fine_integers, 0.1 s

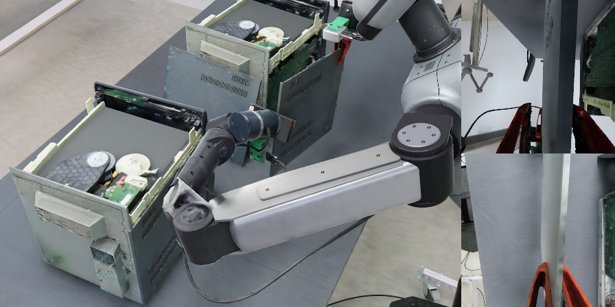R 271 -230 279, 3 38 -92, 98 -18 -5, 4. L 311 -3 239, -19 -87 -46, 98 -18 -5, 27. Camera -18 904 1015, 34 -65 -68, -89 -46 0
27099,-22961,27880,-21853,-17971,-3898,395,31105,-303,23851,17095,14634,-10896,2742

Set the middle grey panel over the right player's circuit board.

26939,-23897,27519,-21889,-17880,-4015,0,31534,1197,24096,17262,14681,-10642,3158
